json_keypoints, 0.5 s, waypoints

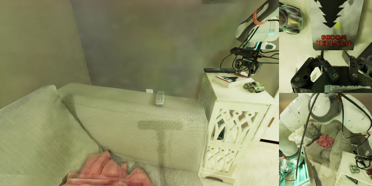R 556 -474 16, -2 1 -100, 96 -27 -2, 61. Camera 288 502 391, 71 -48 -51, -58 -81 -5
{"arm": {"points": [558.7, -474.4, 136.4, 516.7, -462.9, 17.4, 595.1, -484.5, 15.5]}}

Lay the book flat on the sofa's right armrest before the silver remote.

{"arm": {"points": [597.5, -440.0, 138.1, 556.2, -440.5, 18.2, 638.3, -439.7, 18.1]}}
